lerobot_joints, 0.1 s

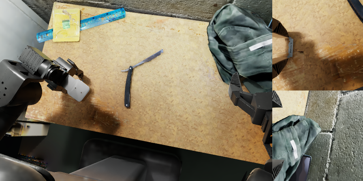R joints 24 -14 -29 -153 -7 70 38, 375 -333 225, 80 21 -56, 26 -97 1, 94. L joints 5 27 -22 -120 -70 4 -99, 293 183 31, 0 0 -100, -90 44 0, 41. Camera 187 -159 855, 14 15 -98, 20 -97 -13
{"right_j1.pos": 24.3, "right_j2.pos": -14.4, "right_j3.pos": -29.4, "right_j4.pos": -153.3, "right_j5.pos": -6.7, "right_j6.pos": 69.7, "right_j7.pos": 37.7, "right_grip.pos": 100, "left_j1.pos": 4.8, "left_j2.pos": 26.9, "left_j3.pos": -21.6, "left_j4.pos": -119.8, "left_j5.pos": -70.4, "left_j6.pos": 4.3, "left_j7.pos": -99.4, "left_grip.pos": 44}

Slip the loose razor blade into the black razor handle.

{"right_j1.pos": 24.3, "right_j2.pos": -14.4, "right_j3.pos": -29.4, "right_j4.pos": -153.3, "right_j5.pos": -6.7, "right_j6.pos": 69.7, "right_j7.pos": 37.7, "right_grip.pos": 100, "left_j1.pos": 4.5, "left_j2.pos": 26.8, "left_j3.pos": -22.0, "left_j4.pos": -119.6, "left_j5.pos": -70.5, "left_j6.pos": 4.6, "left_j7.pos": -99.4, "left_grip.pos": 38}
